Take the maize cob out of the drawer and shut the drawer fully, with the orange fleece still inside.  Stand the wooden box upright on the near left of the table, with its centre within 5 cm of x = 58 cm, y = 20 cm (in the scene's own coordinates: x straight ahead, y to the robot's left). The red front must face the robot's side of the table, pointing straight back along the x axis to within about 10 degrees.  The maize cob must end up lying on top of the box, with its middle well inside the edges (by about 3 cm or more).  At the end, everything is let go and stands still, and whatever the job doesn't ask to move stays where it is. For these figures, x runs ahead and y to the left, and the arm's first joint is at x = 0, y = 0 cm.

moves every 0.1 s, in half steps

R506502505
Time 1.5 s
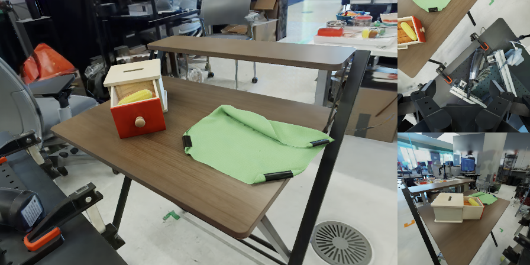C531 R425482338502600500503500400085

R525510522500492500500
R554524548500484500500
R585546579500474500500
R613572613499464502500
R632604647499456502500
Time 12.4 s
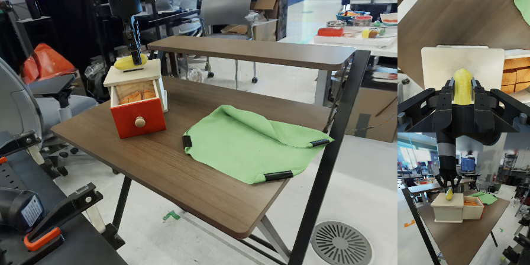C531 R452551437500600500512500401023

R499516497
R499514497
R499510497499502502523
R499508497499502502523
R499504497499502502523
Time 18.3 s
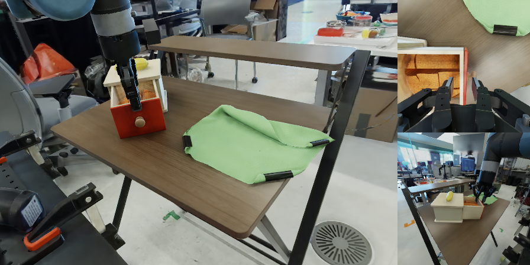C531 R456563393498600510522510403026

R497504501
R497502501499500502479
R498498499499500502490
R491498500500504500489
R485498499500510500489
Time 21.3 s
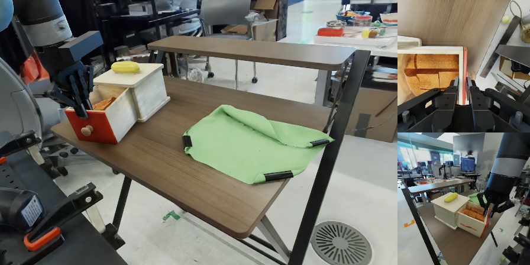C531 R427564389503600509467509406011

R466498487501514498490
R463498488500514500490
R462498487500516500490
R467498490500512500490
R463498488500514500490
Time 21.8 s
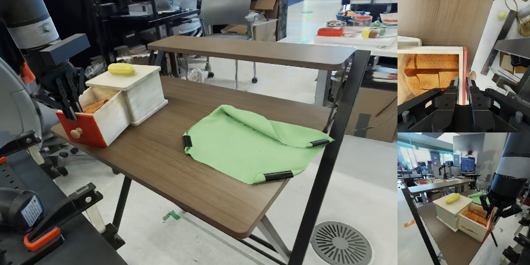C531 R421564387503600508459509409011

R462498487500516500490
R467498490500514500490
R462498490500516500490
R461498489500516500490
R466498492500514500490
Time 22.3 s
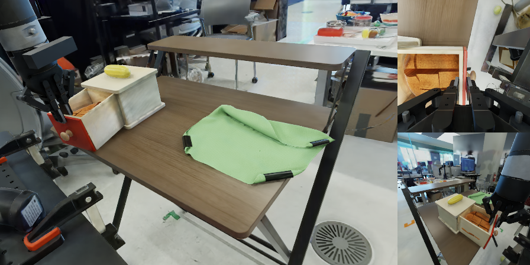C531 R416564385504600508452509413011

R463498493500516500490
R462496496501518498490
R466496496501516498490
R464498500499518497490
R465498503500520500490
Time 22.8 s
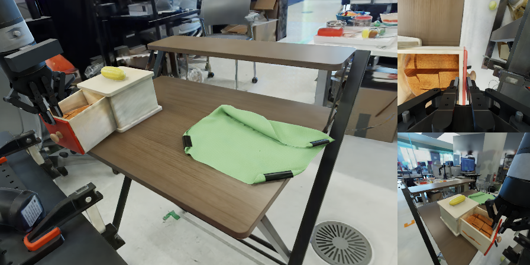C531 R411564385505600508445509417011

R467498503500520500490
R468498506500520500490
R470498510500518500490
R472500511500518500490
R477500511500516500490
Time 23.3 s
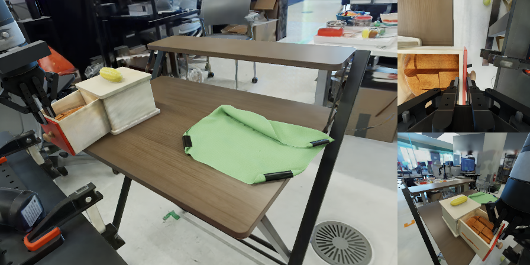C531 R406564386505600507437509423011

R478500512500514500490
R482500513500514500490
R485500512500512500490
R490500511498508499490
R494502508
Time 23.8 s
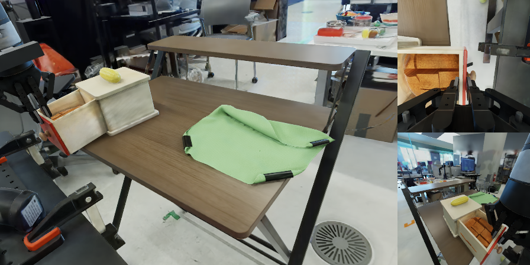C531 R403564387506600507432509428011

R497502505498502499515
R498502504500502500515
R499502502500500500515
R499502502500500500515
R500490500500500500512
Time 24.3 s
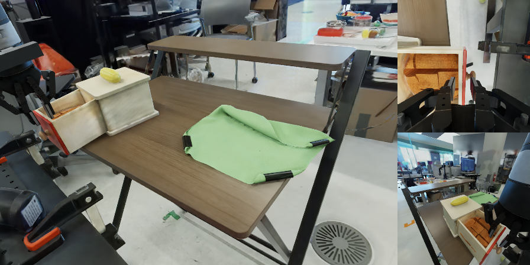C531 R403564388506600507431509428026

R500476500
R498464499
R500464500
R502470501
R502480501
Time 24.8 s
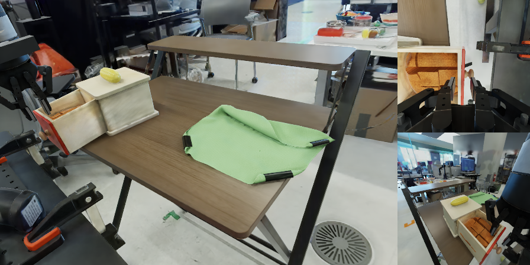C531 R402561387506600506431508428026

R504486502
R503490504
R503492504
R503492504
R504494502
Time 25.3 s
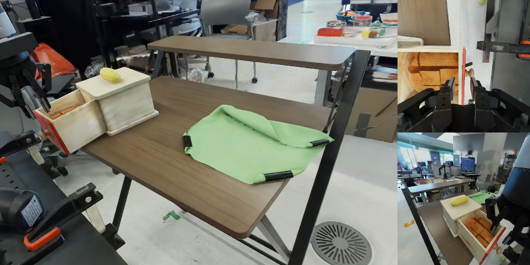C531 R402560387506600506431509428026

hold
hold
hold
hold
hold
R493502492509502491474
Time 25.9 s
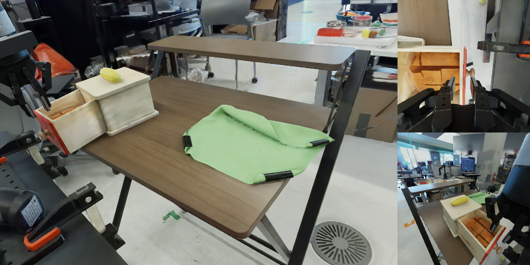C531 R403559388506600507431509428026

R483500485515504483474
R480500481519504480474
R475504478524506474490
R472510475529506470484
R479522480531506471500
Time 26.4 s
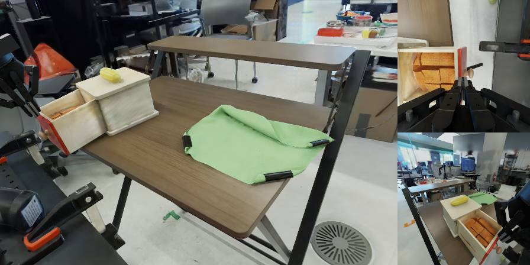C531 R401559386518597517431525432001

R485532486528506472500
R489532490522506478500
R499528502517504484500
R509526509513504488499
R518518518508502493499
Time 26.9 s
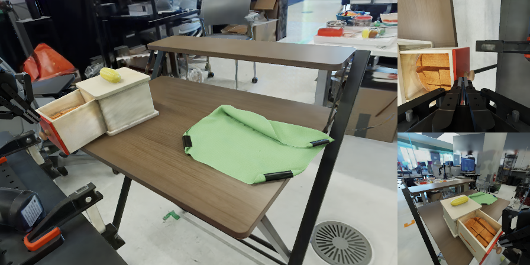C531 R400563385529592528433540438001

R524514523504500496499
R520508522
R524504523
R528504525
R522504522
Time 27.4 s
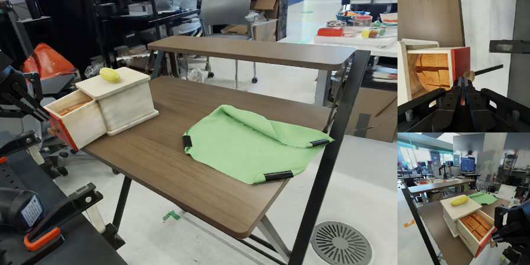C531 R404564389531590529434543438001

R526504524
R528504525
R522504522
R524504523
R526504524
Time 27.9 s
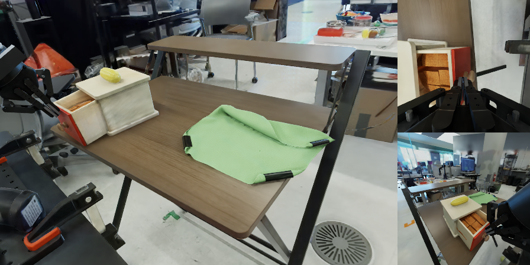C531 R408563393531590529434543438001

R521504520
R524504523
R524504523
R522504522
R522504522
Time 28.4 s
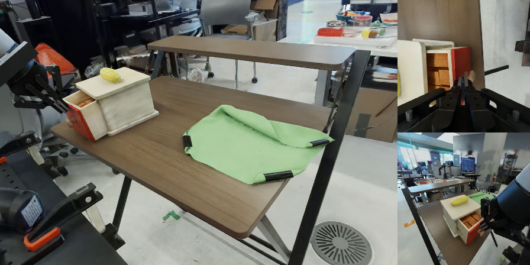C531 R412563396531590529434543438001

R522504522
R521504520
R518504518
R517504515
R515504514
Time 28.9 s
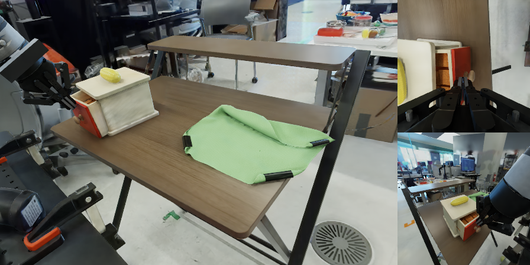C531 R415563400531590529434543438001

R515504514
R513504513
R513504513
R509504509
R509504509
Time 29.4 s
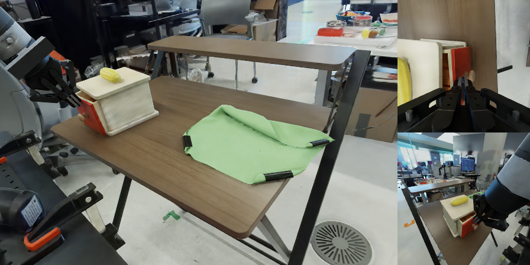C531 R418563402531590529434543438001

R507504508
R507504508
R507504508
R506506505
R506506505
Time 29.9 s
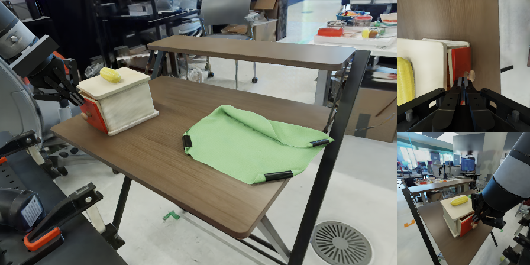C531 R419562403531590529434543438001

R504504504
R504504504
R504504504
R504504504
R504504504
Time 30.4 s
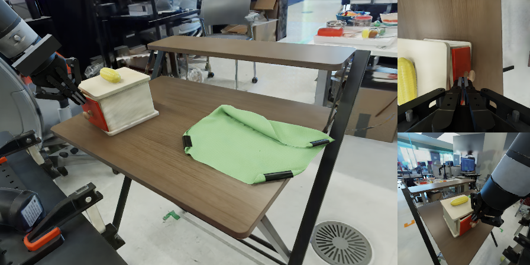C531 R420562404531590529434543438001

R503504504
R503504504
R503504504
R504504504
R504504504
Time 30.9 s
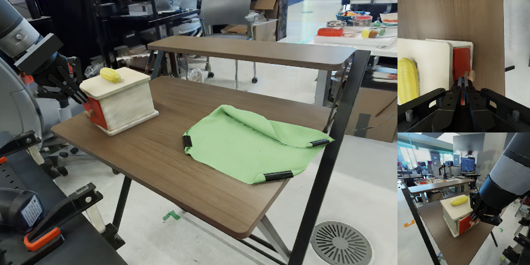C531 R421562404531590529434543438001

R504504504
R503504504
R501504503
R499506502
R500506500
R498506499
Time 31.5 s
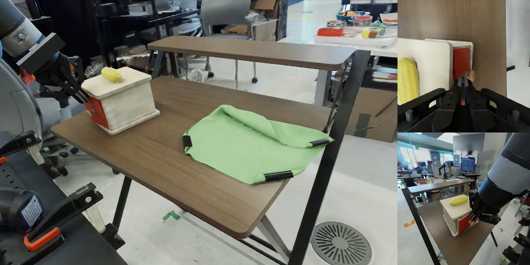C531 R421562405531591529434542438001

R498504499
hold
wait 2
R492494494
R487486487
R479480480
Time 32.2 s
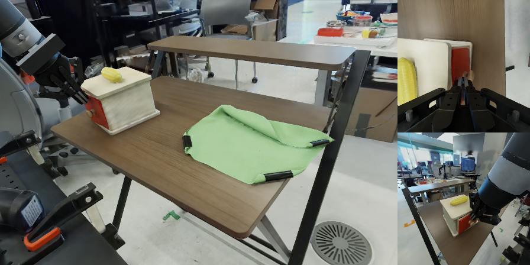C531 R421562405531591529434542438001

R479478480
R479470480500500500540
R480466483500500500540
R480460483500500500540
R483464485500500500540
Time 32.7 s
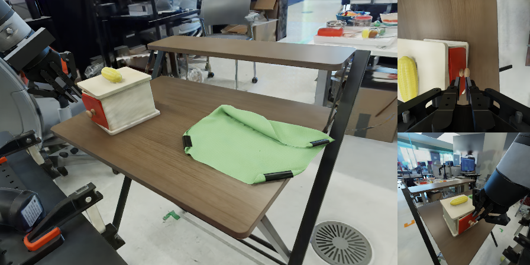C531 R418558402530591529434542438017

R483460485500500500540
R485458486501500498540
R483456485501500498540
R486462488501500498540
R484460487500500500538
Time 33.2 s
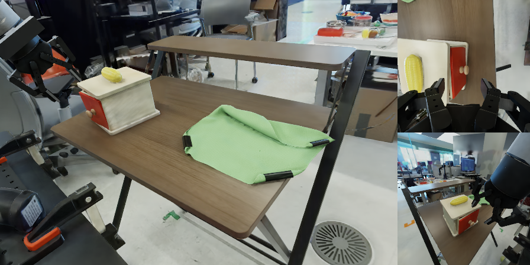C531 R416553400531591529434542438065

R484458487500500500527
R483456485500500500513
R484462487500500500505
R488472489
R492482494
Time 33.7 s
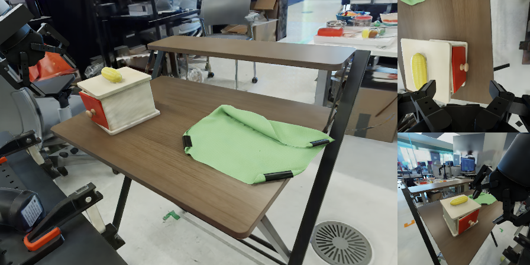C531 R415548399530591529434542438085

R494488495
R496492496
R495494497
R496496498
hold
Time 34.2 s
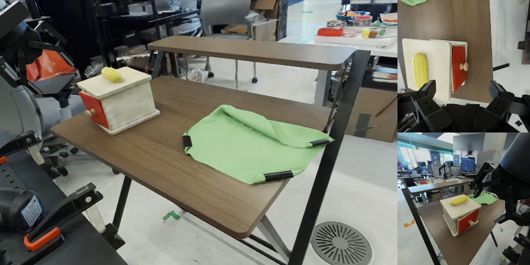C531 R414546398530591529434542438085

hold
hold
hold
hold
hold
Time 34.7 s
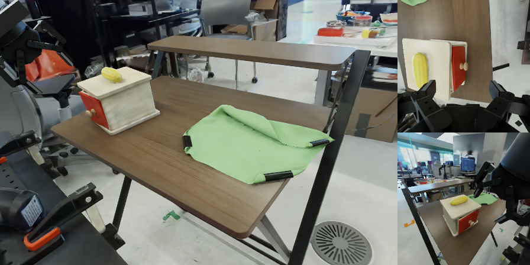C531 R414546398531591529434542438085

hold
hold
hold
hold
hold
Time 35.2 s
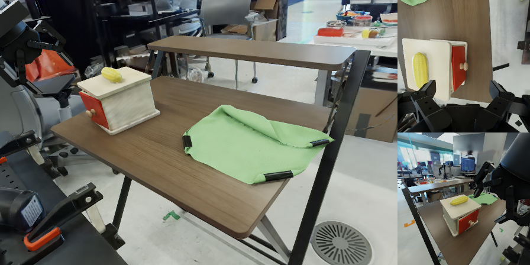C531 R414546398531591529434542438085

hold
hold
hold
hold
hold
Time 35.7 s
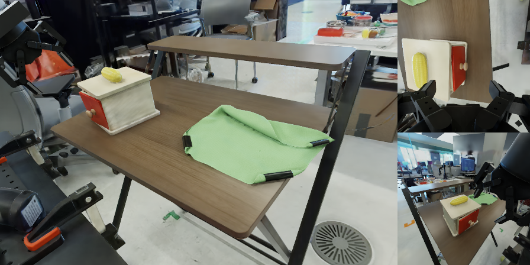C531 R414546398530591529434542438085

done
